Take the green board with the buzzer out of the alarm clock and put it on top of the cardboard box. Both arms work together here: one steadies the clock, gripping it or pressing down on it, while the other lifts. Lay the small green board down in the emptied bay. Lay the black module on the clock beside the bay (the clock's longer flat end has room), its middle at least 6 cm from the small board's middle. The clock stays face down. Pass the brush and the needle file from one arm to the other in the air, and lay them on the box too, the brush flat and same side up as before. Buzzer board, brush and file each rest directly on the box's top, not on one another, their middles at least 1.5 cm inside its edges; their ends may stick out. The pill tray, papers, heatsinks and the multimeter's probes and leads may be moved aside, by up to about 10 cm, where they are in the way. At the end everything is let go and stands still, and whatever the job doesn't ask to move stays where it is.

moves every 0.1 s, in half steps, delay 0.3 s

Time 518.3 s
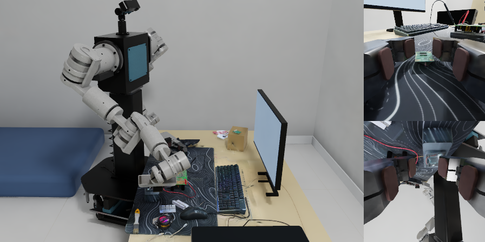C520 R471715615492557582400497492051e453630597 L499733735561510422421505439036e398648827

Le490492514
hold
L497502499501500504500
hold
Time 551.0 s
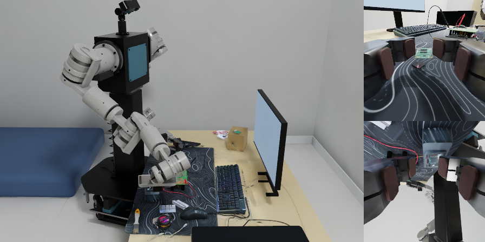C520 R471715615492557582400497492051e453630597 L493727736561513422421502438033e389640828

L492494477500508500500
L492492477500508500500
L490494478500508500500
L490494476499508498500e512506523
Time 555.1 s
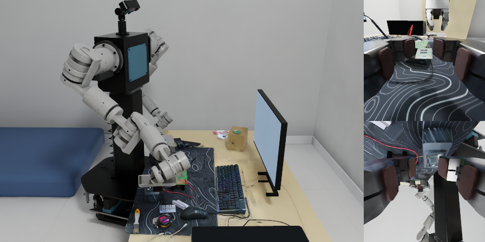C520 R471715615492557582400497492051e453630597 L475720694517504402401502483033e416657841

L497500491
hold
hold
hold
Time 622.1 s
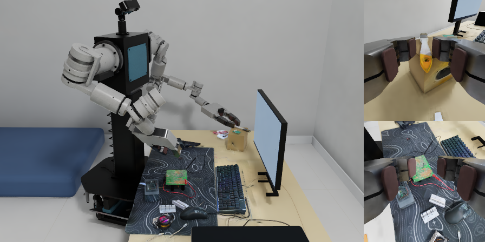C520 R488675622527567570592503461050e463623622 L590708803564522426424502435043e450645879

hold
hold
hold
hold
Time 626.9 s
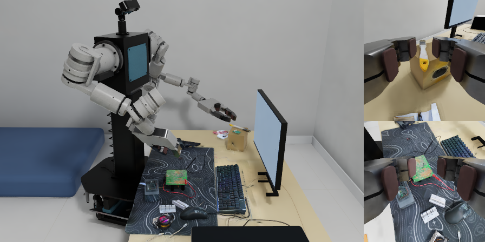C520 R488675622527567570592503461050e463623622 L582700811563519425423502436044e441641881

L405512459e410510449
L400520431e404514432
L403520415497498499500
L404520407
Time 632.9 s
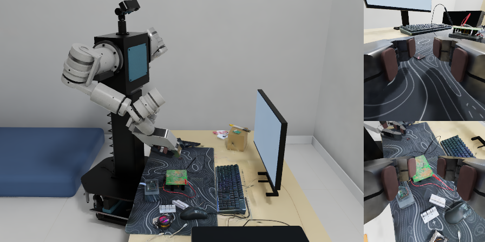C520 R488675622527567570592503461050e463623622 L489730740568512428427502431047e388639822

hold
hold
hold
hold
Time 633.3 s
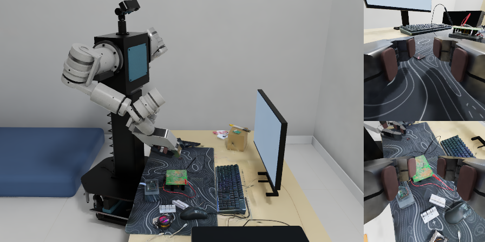C520 R488675622527567570592503461050e463623622 L489730740568512428427502431047e388639822

hold
hold
hold
L503508497
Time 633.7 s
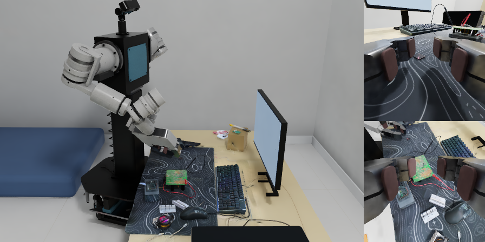C520 R488675622527567570592503461050e463623622 L489730740568512428427502431047e389639822

L509514495499500498500
L512518492
L514522491497500497500
L509516495
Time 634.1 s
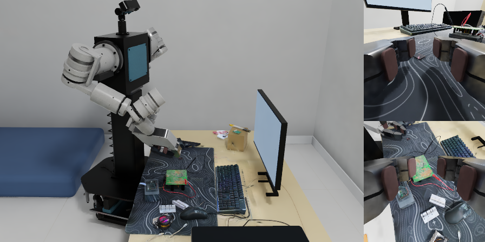C520 R488675622527567570592503461050e463623622 L490731740569512428428502431047e390640822

L506512498
L502508499
L502508499
L500508500
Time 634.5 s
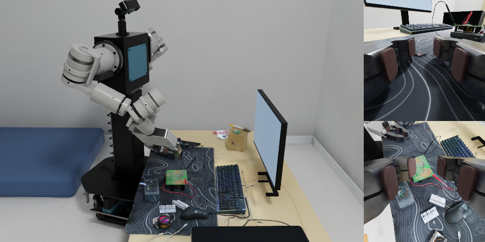C520 R488675622527567570592503461050e463623622 L492734739569510428428502431047e395645821

L500508500
L500504500
hold
hold
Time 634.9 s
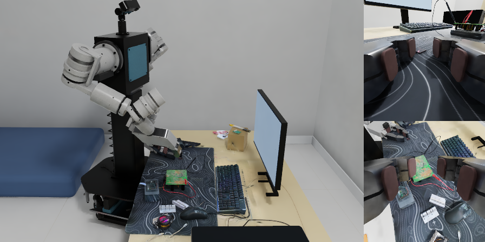C520 R488675622527567570592503461050e463623622 L492736738569510428428502431047e396646821

hold
hold
hold
L504500501
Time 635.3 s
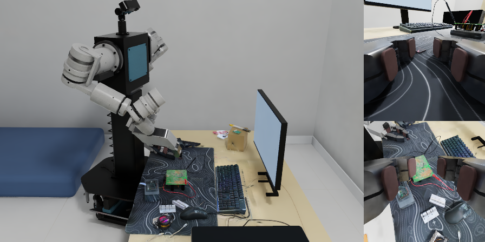C520 R488675622527567570592503461050e463623622 L492736738569509428427502431047e397647821

L508500499
L509500497
L508502493
L506502492
L507500491
L505500490
L507498491
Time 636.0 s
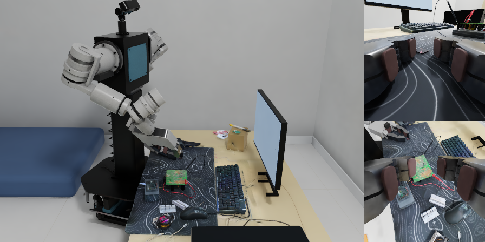C520 R488675622527567570592503461050e463623622 L494736738569509428428503431046e397647821

L500500500500500500500
L500500500500500500500
L494506506
L496502506
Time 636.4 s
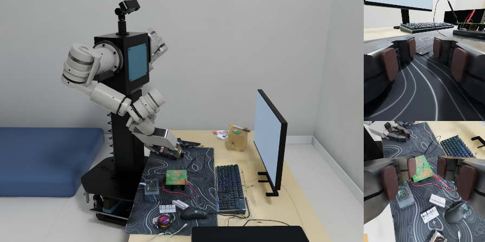C520 R488675622527567570592503461050e463623622 L495736737569509428428503431047e397647820

hold
hold
hold
L499500498
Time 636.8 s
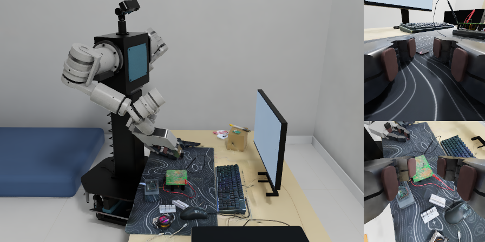C520 R488675622527567570592503461050e463623622 L494736737569510428428503431047e397647820

L501500496
L502498495
L502498495
L502500495
L502500493
L502500495
L502500495
L502500493
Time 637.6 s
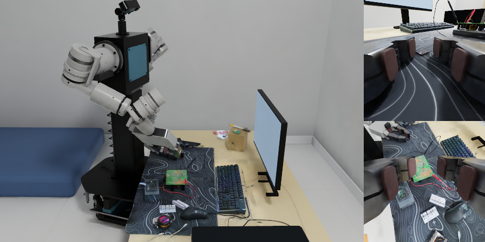C520 R488675622527567570592503461050e463623622 L495736737569510428428503431047e397647820

L502498493
L502498495
L502500495
L502500493
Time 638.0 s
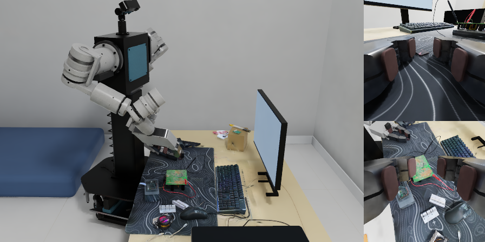C520 R488675622527567570592503461050e463623622 L495736736569510428428503431047e397647819

L502500493
L501500496
L502498495
L502498493
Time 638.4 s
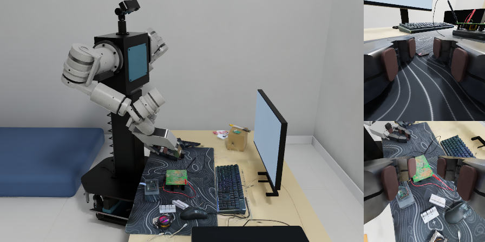C520 R488675622527567570592503461050e463623622 L495736735569510428428502431047e397647819

L502500493
hold
hold
hold
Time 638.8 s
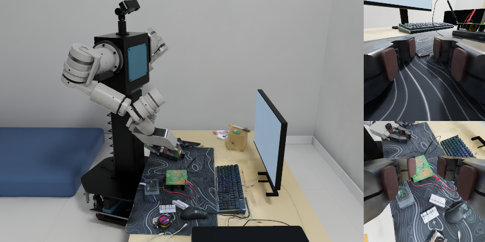C520 R488675622527567570592503461050e463623622 L496736734569510428428503431047e397647818

hold
L499500498
L499500496
L498498494
L498498494
L498500494
L498502494
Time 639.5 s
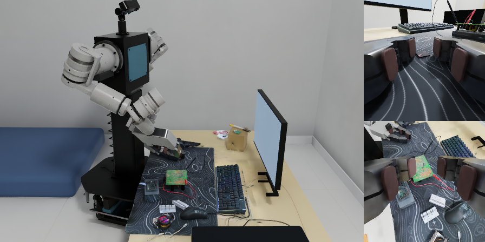C520 R488675622527567570592503461050e463623622 L496736733569510428428502431047e397647818

L498500494
L498500494
L498500494
L498500494
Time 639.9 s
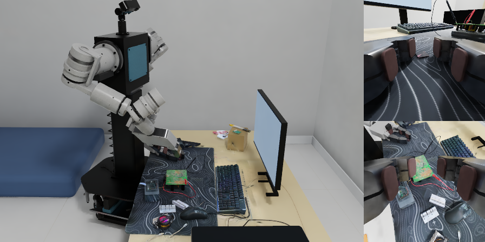C520 R488675622527567570592503461050e463623622 L495735732569510428428502431047e397647817

L498500494
L498500494
L498500494
L498500494
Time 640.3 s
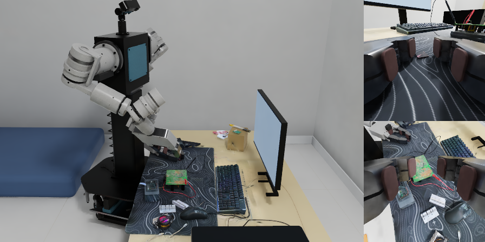C520 R488675622527567570592503461050e463623622 L495735730569510428428502431047e397647816

L498500494
L497500492
L499500496
L499500498
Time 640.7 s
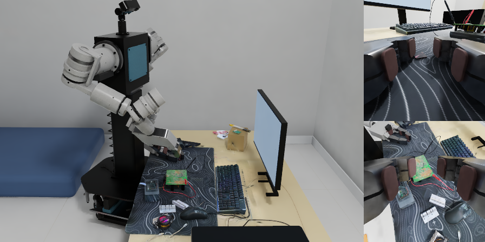C520 R488675622527567570592503461050e463623622 L495735729569510428428502431047e397647816

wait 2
L498496501
L498492501
L501494508500496500500
L503496516500492500500
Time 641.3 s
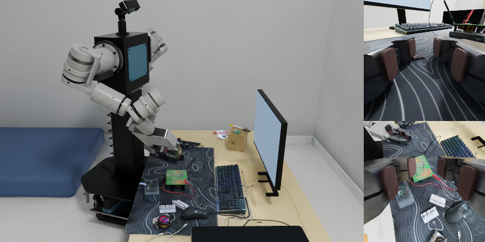C520 R488675622527567570592503461050e463623622 L495735729569510428428502431047e397647815

L503498520500492500500
L503502520500492500500
L502504516500494500500
L500506511500494500500
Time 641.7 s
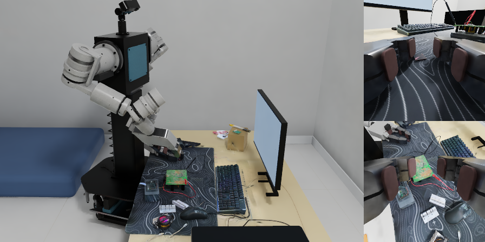C520 R488675622527567570592503461050e463623622 L495734730571509430430503429047e395646814

L501506504
L503508501
L501508502
L501508502
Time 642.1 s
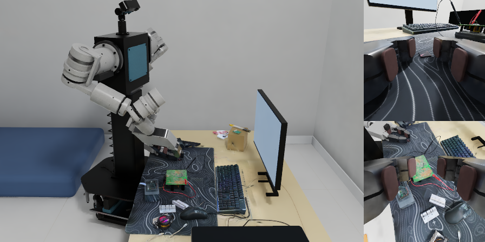C520 R488675622527567570592503461050e463623622 L495735733574509434433502425047e396645812

L500504500
hold
hold
hold
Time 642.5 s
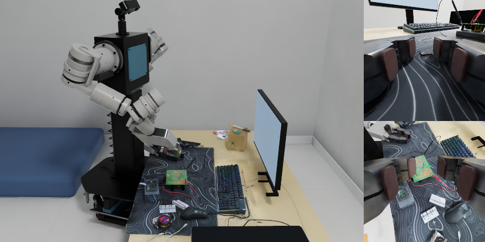C520 R488675622527567570592503461050e463623622 L495736733575509434434503425047e397646811

L501500497
L502500495500502500500
L504500494
L507500495
L506502498
L504504499
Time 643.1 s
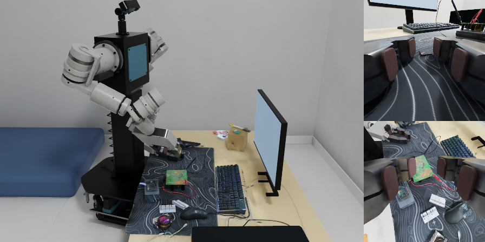C520 R488675622527567570592503461050e463623622 L495736733574509434433503425047e397646810

hold
hold
L501502502498500501493
L501500502498500501493
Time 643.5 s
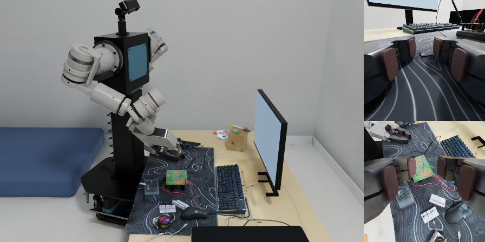C520 R488675622527567570592503461050e463623622 L496736732574509434433503426047e398647810

hold
L500502500
L501502502500500500494
L501500502500500500494
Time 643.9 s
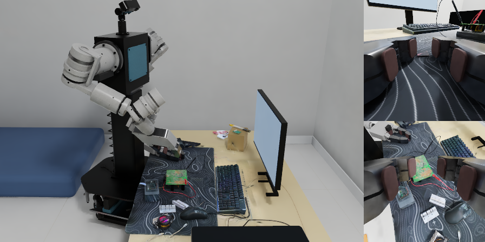C520 R488675622527567570592503461050e463623622 L497736732574508433433503426040e399648811

hold
hold
hold
hold
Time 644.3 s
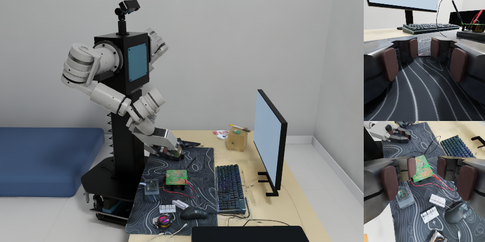C520 R488675622527567570592503461050e463623622 L497736732574508433433503426033e399648811

hold
L500500500
L500502500
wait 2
L500500500500500500493
L500502500501500502493
hold
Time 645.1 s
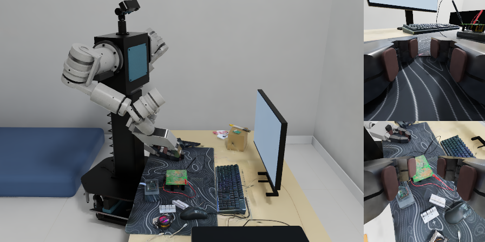C520 R488675622527567570592503461050e463623622 L497736732574508433433503426033e399648811

hold
hold
hold
hold
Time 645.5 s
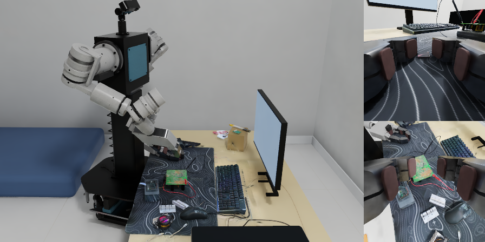C520 R488675622527567570592503461050e463623622 L497736733574509433433503426025e398647811

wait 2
L500498500
L500496500
L500494500
L500494500
L500494500
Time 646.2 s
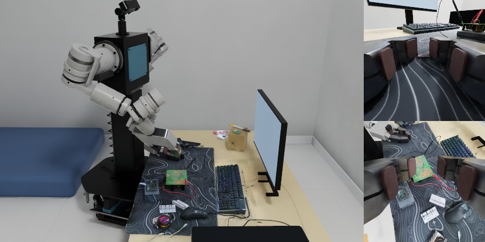C520 R488675622527567570592503461050e463623622 L497736733574509433433503426025e398647811

L500492500
L500490500499502498500
L500490500499504498500
L500492500
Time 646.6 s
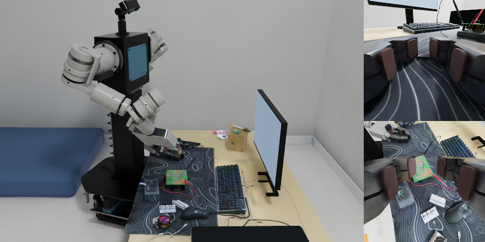C520 R488675622527567570592503461050e463623622 L497736733574510434433502426025e397646811

L500490500500504500500
L498492501e490494518
L500490500
L497494499
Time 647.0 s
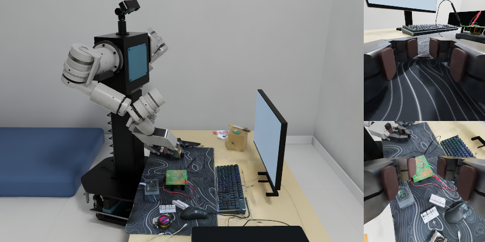C520 R488675622527567570592503461050e463623622 L497734733573509432432502427025e396646812

hold
hold
hold
L495496493500506500500
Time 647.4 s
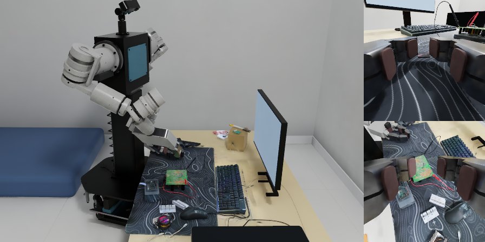C520 R488675622527567570592503461050e463623622 L496733733572509431431502428025e394645814

L492494488500508500500
L490492484499510498500
L489490481499512498500
L487490481500512500500
L489488481500510500500
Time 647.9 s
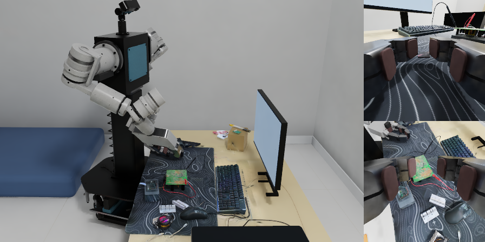C520 R488675622527567570592503461050e463623622 L495732731569509428428502431025e394645815

L487488481499510498500
L487490481499512498500e504504537
L487492481500512500500e506504540
L486490479500512500500
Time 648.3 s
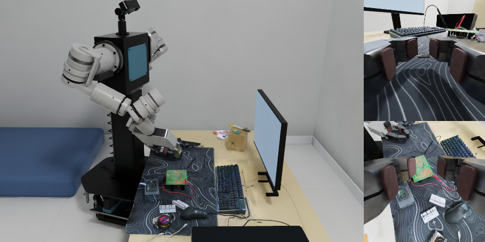C520 R488675622527567570592503461050e463623622 L493730727563508423423502437025e394645819

L487490481499510498500
L487490481499510498500
L492496488500506500500
L499498496
